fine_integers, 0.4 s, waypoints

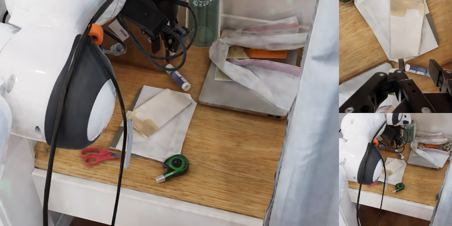R 761 185 181, 5 0 -100, 18 98 1, 40. Camera 52 -303 860, 59 39 -71, 55 -84 -1
76149,18549,18106,2735,30814,65,4018

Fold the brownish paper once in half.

74929,18708,17047,2650,31143,110,3989
